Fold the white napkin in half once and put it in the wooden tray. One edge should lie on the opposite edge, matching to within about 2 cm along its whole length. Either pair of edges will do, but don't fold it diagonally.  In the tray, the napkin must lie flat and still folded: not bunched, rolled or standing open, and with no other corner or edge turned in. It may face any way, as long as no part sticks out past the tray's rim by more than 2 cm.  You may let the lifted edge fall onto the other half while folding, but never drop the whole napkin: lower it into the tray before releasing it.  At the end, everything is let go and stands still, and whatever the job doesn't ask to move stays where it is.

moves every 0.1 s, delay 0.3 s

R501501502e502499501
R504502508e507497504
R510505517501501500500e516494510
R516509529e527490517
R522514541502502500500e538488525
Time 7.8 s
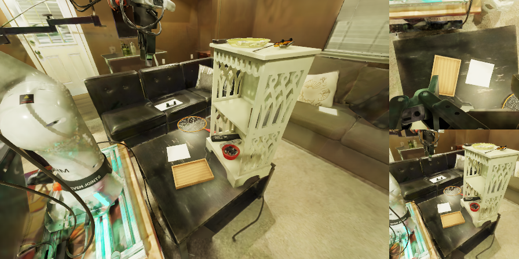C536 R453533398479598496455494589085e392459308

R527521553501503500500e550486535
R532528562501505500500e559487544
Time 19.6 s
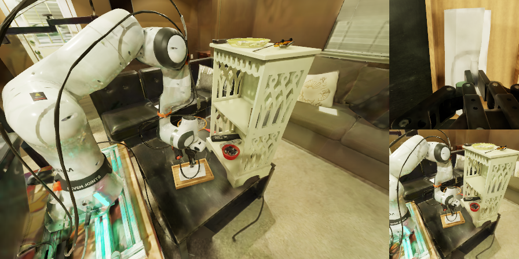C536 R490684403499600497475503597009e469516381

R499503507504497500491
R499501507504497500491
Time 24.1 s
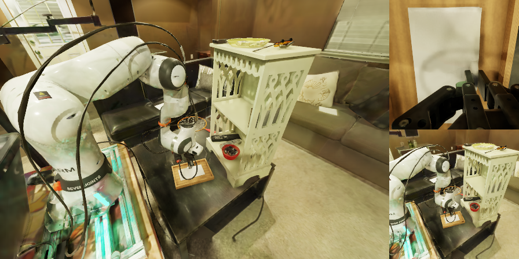C536 R487702416500600500473500596009e466535386

hold
hold
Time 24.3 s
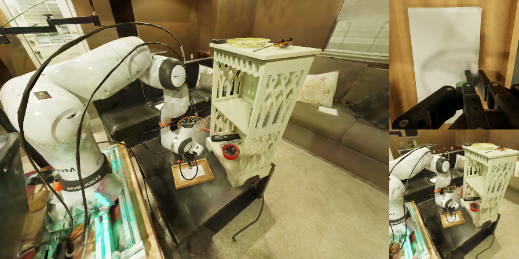C536 R487702416500600500473500596009e466535386

hold
hold
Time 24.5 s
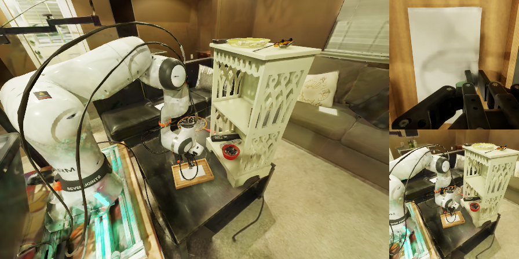C536 R487702416500600500472500596009e466535386

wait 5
R499498499500500500525
R499498499500500500525
R499496499500500500524
R499495499500500500515
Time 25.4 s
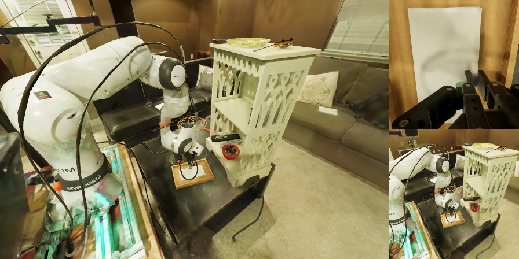C536 R487702416500600500472500596010e466535386

R499487499500500500505
R499479499
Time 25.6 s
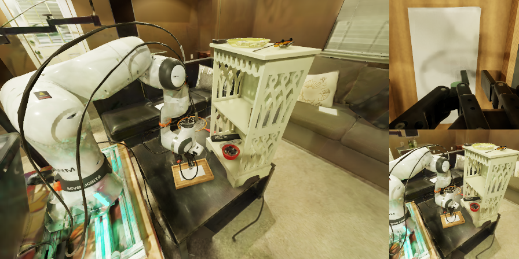C536 R487702416500600500472500596029e466535386

R499458499500500500525
R498441498500500501525
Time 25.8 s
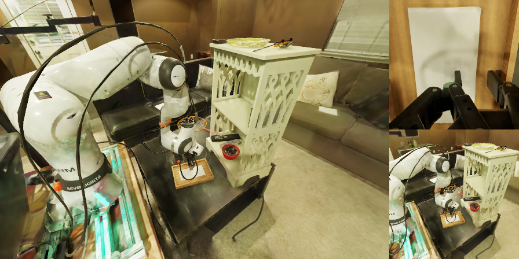C536 R487702416500600500472500596034e466535386

R497424496499500501540
R495413494499500501538
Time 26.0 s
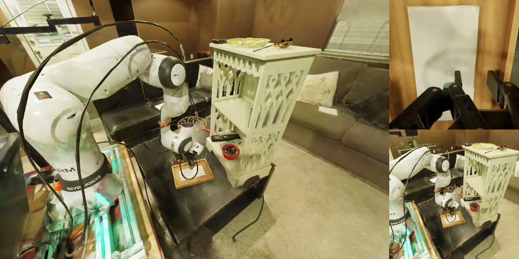C536 R488699417501600500472500596037e466532386

R493431492499499501529
R492453491499499501519
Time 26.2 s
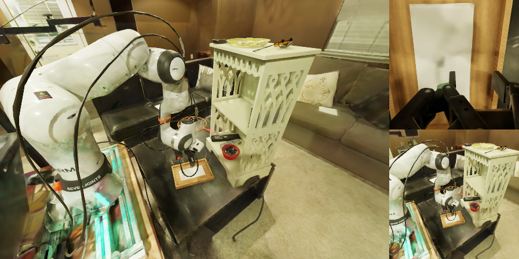C536 R489692418501600501473499596056e466525386

R491475490499499501510
R492490491
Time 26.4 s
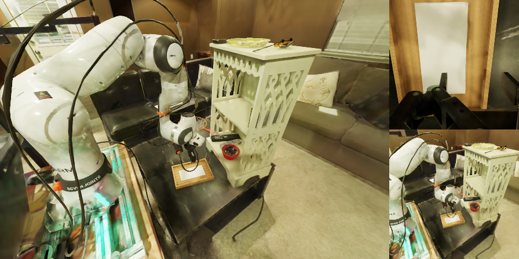C536 R489681418501600501473499596075e465515384

R494497493
R497498496
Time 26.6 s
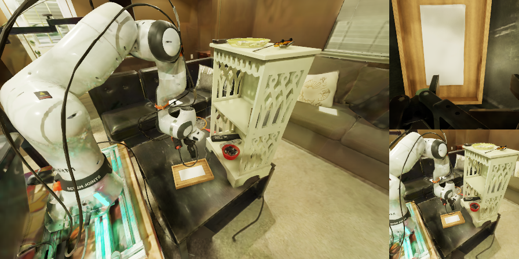C536 R489675418501600501473500596085e464510383

R499497499
R501496501
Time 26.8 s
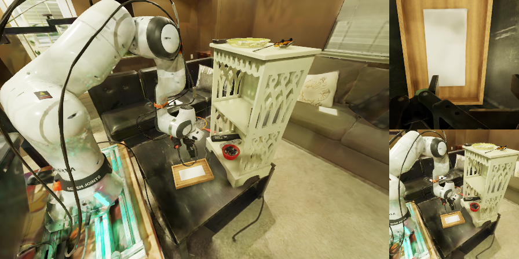C536 R487675416500600500473500596085e464509383

R501496501
R501497501
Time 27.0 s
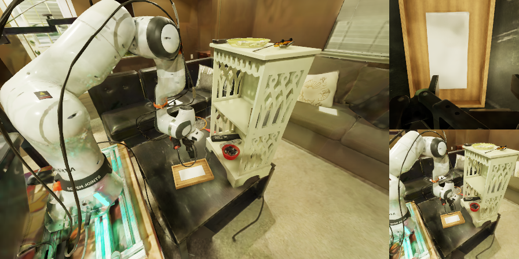C536 R487675415500600499473500596085e464509383

hold
hold
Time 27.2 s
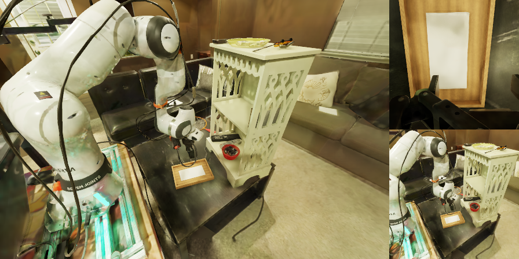C536 R487675416500600500472500596085e463508382

hold
hold
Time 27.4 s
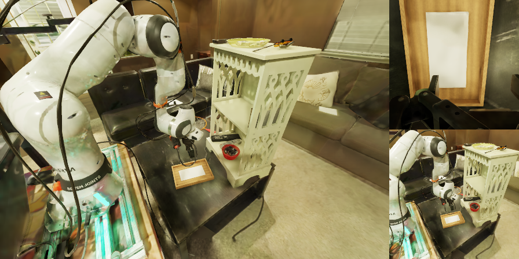C536 R487674416500600500472500596085e463508382

hold
hold
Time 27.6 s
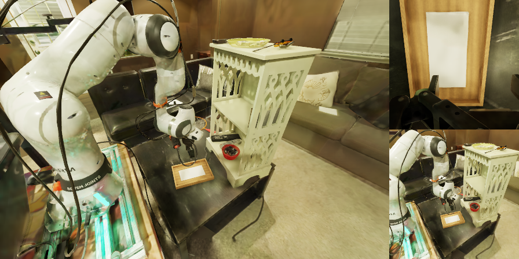C536 R487674416500600500472500596085e463508382

hold
hold
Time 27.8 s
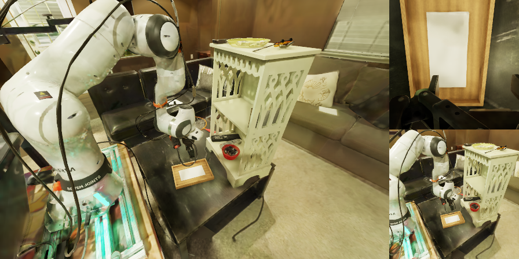C536 R487674416500600500472500596085e463508382

hold
hold
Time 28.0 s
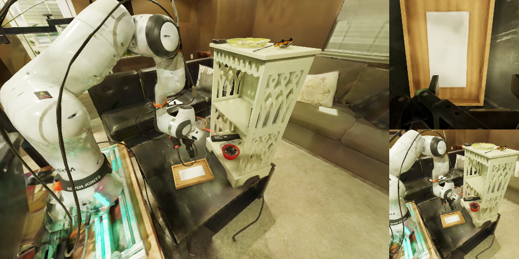C536 R487674416500600500472500596085e463508382

hold
hold
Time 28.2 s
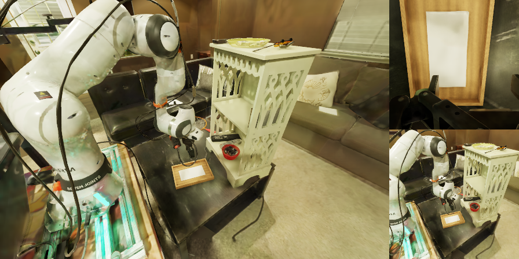C536 R487674416500600500472500596085e463508382

hold
hold
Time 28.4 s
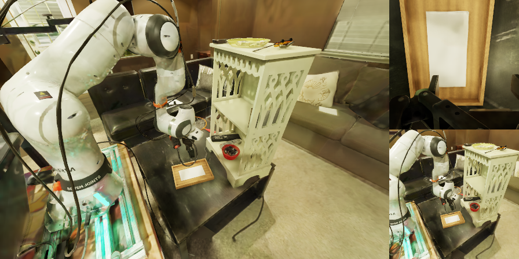C536 R487674416500600500472500596085e463508382

hold
hold
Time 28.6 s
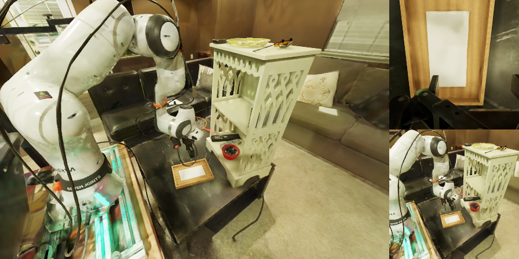C536 R487674416500600500472500596085e463508382

done
